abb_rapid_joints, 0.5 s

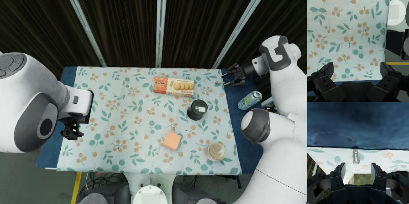R joints -24 72 -3 -46 40 87 2, 675 -400 43, -12 72 -68, -99 -14 2, 48. L joints 0 -40 0 -154 -1 113 45, 328 248 306, -3 -1 -100, -100 -1 3, 85. Camera 182 -8 866, 38 2 -92, 4 -100 0
T_ROB_R: MoveAbsJ [-24.4,72.0,-2.8,-46.2,39.8,86.8,2.3], vmax, fine, tool0;
T_ROB_R: g_MoveTo 48.2;
T_ROB_L: MoveAbsJ [-0.1,-39.7,0.4,-154.0,-0.8,112.8,44.7], vmax, fine, tool0;
T_ROB_L: g_MoveTo 84.9;

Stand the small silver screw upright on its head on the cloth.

T_ROB_R: MoveAbsJ [-23.6,73.4,-2.9,-46.0,39.4,89.2,0.7], vmax, fine, tool0;
T_ROB_R: g_MoveTo 48.3;
